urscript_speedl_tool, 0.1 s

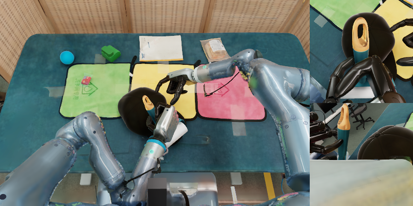R 38 712 434, -69 27 -67, -51 47 72, 96, tips -18 78 133, -24 158 136, -35 86 99, -47 84 79, -64 80 72. L -3 688 352, -37 80 47, 78 -1 63, 25, tips 26 95 108, 50 122 128, 46 83 83, 57 81 65, 70 83 52. Camera 844, 0 87 50, 100 0 0

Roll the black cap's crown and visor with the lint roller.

speedl(in_tool([0.021, -0.002, -0.016, 0.00, 0.00, 0.00]), a=5) # right
rq_move(2) # right
set_thumb([0.000, 0.000, 0.000]) # right
set_index([0.000, 0.000, 0.000]) # right
set_middle([0.000, 0.000, 0.000]) # right
set_ring([0.000, 0.000, 0.000]) # right
set_little([0.000, 0.000, 0.000]) # right
speedl(in_tool([0.000, 0.000, 0.000, 0.00, 0.00, 0.00]), a=5) # left
rq_move(204) # left
set_thumb([0.000, 0.000, 0.000]) # left
set_index([0.000, 0.000, 0.000]) # left
set_middle([0.000, 0.000, 0.000]) # left
set_ring([0.000, 0.000, 0.000]) # left
set_little([0.000, 0.000, 0.000]) # left
